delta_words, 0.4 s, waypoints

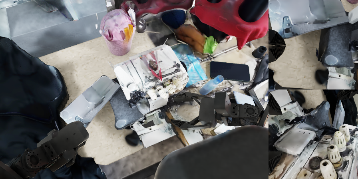R 137 641 170, -85 49 20, 23 0 97, 73. L -167 604 72, 25 89 38, 55 19 -81, 0. Camera 698, 0 93 36, 100 0 0

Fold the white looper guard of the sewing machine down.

R left 15 down 6 away 10 tipaway 0 open 1 L right 8 up 46 away 5 tipaway 0 open 33
